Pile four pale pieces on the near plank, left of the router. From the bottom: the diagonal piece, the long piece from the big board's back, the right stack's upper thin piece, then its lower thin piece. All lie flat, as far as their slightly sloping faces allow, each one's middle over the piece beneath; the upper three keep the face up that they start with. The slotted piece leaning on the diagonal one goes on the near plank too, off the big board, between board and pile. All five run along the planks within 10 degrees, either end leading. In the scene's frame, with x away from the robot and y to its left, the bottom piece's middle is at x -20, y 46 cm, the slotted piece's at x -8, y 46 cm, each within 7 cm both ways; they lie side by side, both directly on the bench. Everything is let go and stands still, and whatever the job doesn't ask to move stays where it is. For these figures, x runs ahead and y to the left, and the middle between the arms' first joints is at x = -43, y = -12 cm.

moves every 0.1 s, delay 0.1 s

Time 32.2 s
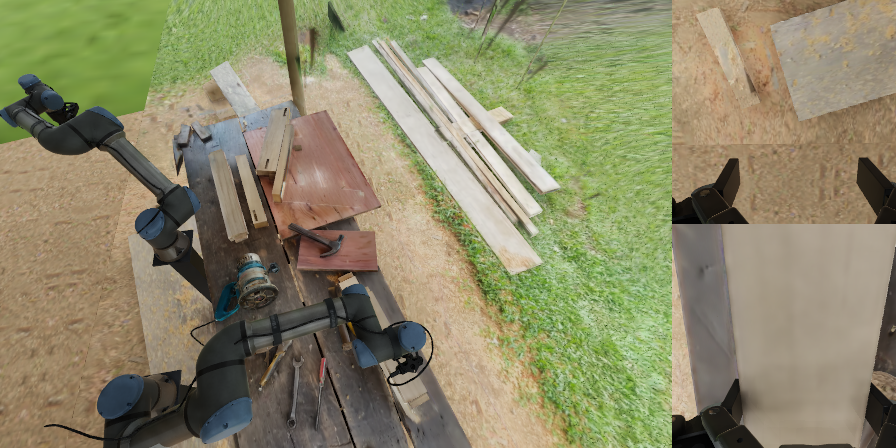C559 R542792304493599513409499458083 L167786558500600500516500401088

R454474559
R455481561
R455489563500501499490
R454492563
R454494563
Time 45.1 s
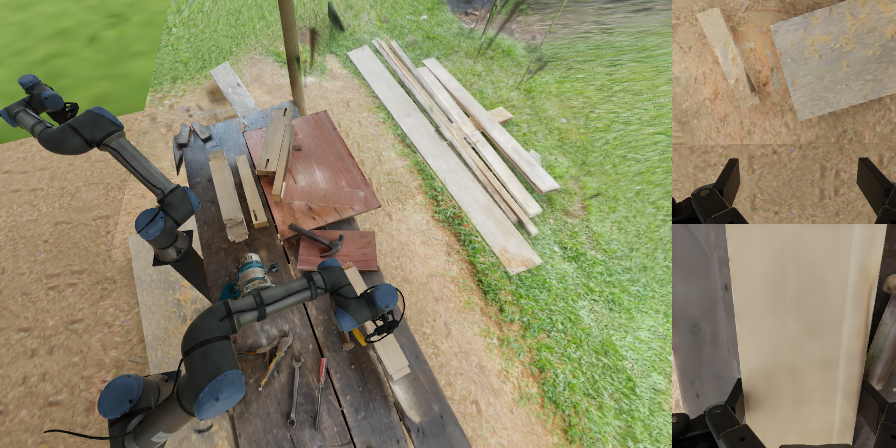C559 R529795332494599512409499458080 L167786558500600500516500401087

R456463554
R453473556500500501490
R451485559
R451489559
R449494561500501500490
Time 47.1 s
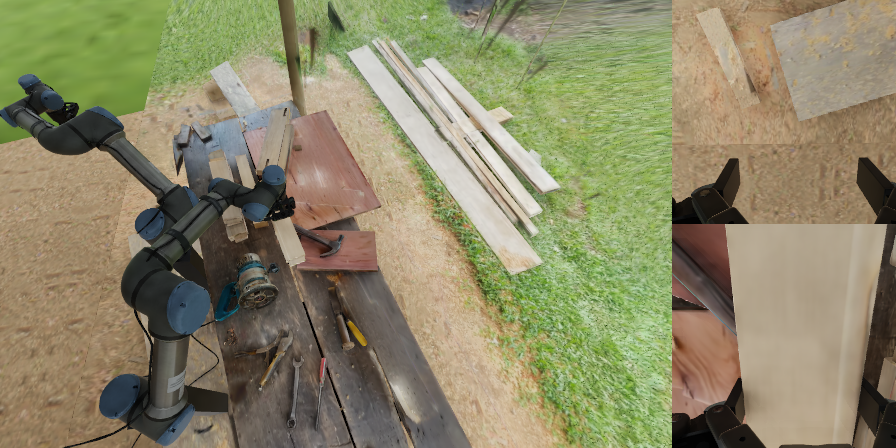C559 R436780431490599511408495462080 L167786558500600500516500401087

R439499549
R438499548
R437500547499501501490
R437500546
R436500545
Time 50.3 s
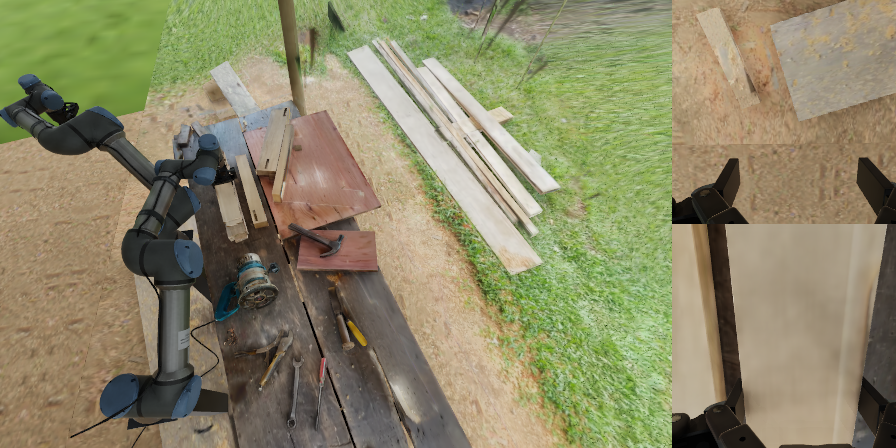C559 R365795483487599510407491464080 L167786558500600500516500401087

R504478500500500500506
R510462496
R514455491
R531454475
R543458464
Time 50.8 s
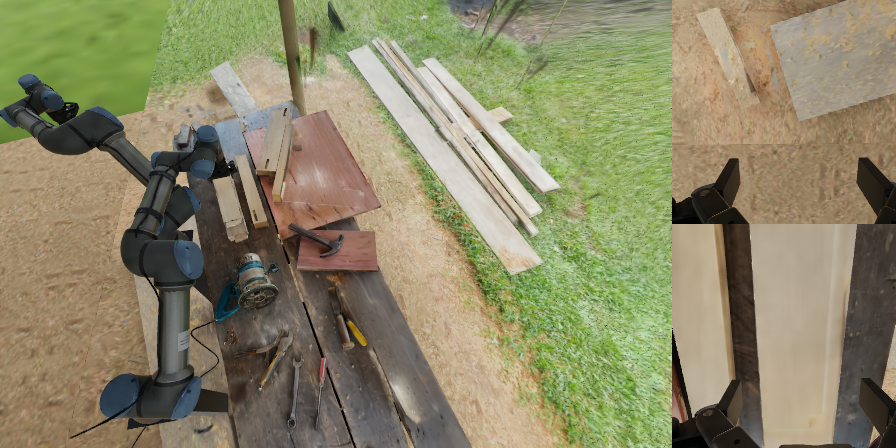C559 R370779480486599510407491463087 L167786558500600500516500401087

R552469456
R551475458
R540485467
R530489475
R514496488
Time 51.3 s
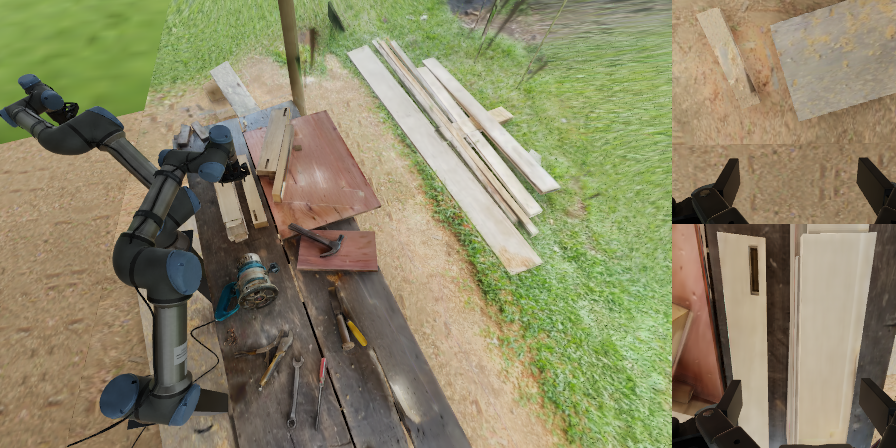C559 R389768464486599510407491463087 L167786558500600500516500401087

R506499494
hold
hold
hold
hold
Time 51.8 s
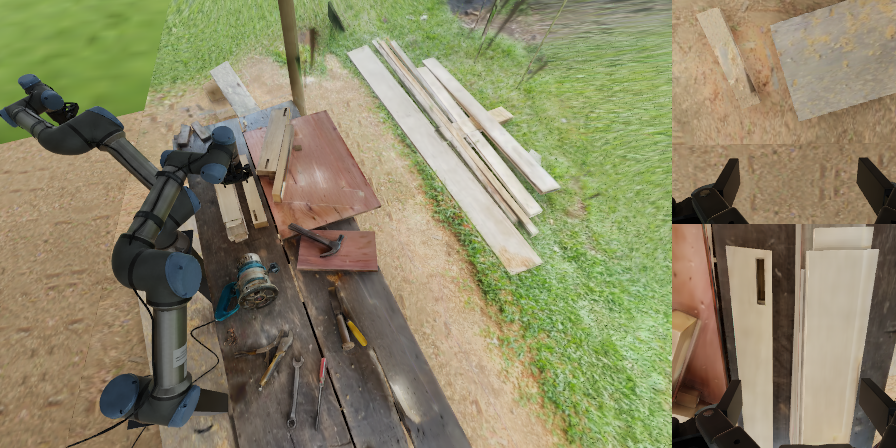C559 R391767462486599510407491464087 L167786558500600500516500401087

hold
hold
hold
hold
hold
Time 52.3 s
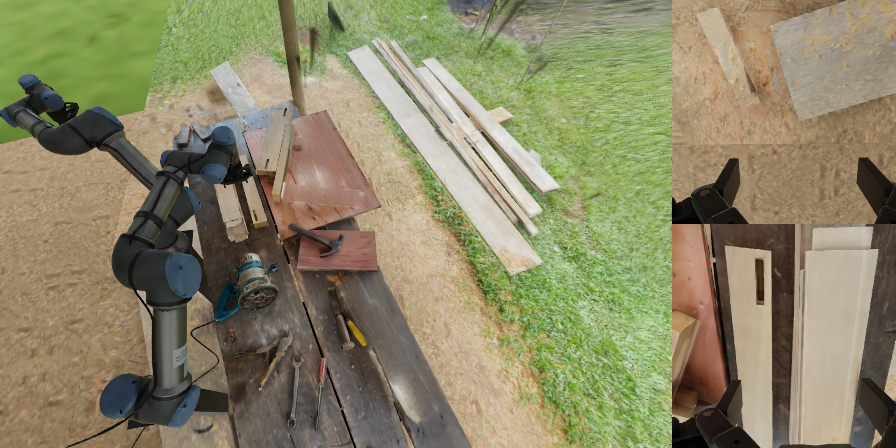C559 R391767462486599510407491464087 L167786558500600500516500401087

hold
hold
hold
hold
hold
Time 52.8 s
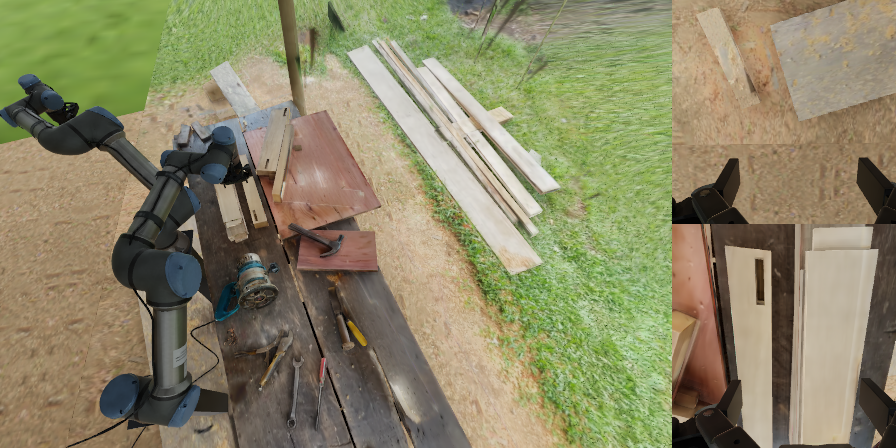C559 R391767462486599510407491464087 L167786558500600500516500401087

done
